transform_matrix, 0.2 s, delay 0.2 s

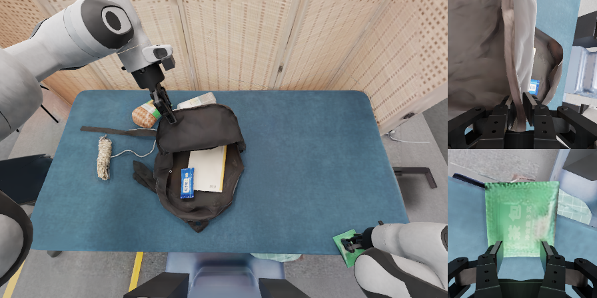R 272 -424 39, 2 1 -100, -35 94 1, 42. L 589 181 254, -47 -33 -82, -80 -23 55, 11. Camera 264 -2 764, 40 3 -91, 5 -100 -1
right matrix: -0.935 -0.354 0.016 0.272 -0.354 0.935 0.014 -0.424 -0.020 0.007 -1.000 0.039; gripper: 0.042
left matrix: 0.372 -0.800 -0.472 0.589 -0.915 -0.230 -0.331 0.181 0.156 0.555 -0.817 0.254; gripper: 0.011

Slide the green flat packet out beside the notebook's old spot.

right matrix: -0.894 -0.441 0.085 0.277 -0.444 0.895 -0.033 -0.513 -0.061 -0.067 -0.996 0.088
left matrix: 0.373 -0.799 -0.472 0.589 -0.915 -0.231 -0.331 0.181 0.155 0.555 -0.817 0.254; gripper: 0.000
